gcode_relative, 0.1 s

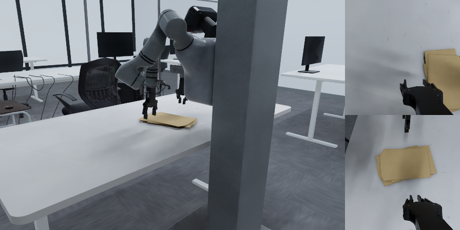R 297 -130 79, 4 8 -100, 98 19 5, 24. L 215 166 81, 8 2 -100, 28 -96 1, 64. Camera -754 928 445, 70 -65 -29, -68 -73 0

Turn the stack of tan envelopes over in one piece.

T1 G91 G1 X-2.1 Y1.4 Z-1.9 A-0.5 B0.1 C1.0 S23.7
T2 G91 G1 X-3.5 Y-1.8 Z-2.2 A0.1 B0.5 C0.6 S64.2
